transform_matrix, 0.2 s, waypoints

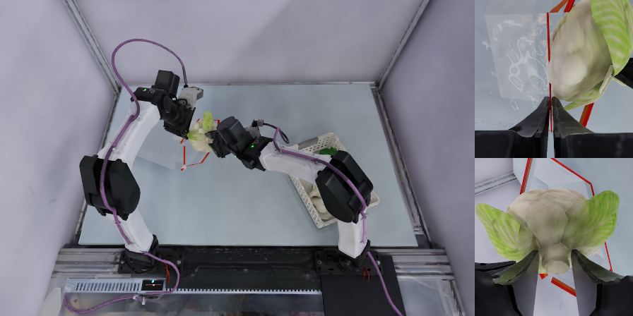R 367 121 163, 70 42 -58, -52 -24 -82, 34. L 375 203 173, 34 -27 -90, -49 -87 7, 2. Camera -171 9 958, 50 3 -86, 1 -100 -3
right matrix: 0.484 -0.524 0.701 0.367 -0.873 -0.244 0.421 0.121 -0.050 -0.816 -0.576 0.163; gripper: 0.034
left matrix: 0.804 -0.486 0.344 0.375 -0.412 -0.871 -0.268 0.203 0.430 0.074 -0.900 0.173; gripper: 0.002

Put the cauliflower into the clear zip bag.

right matrix: 0.534 -0.558 0.635 0.354 -0.845 -0.384 0.373 0.125 0.036 -0.736 -0.676 0.102; gripper: 0.015
left matrix: 0.787 -0.488 0.378 0.370 -0.391 -0.868 -0.306 0.182 0.478 0.092 -0.874 0.171; gripper: 0.000
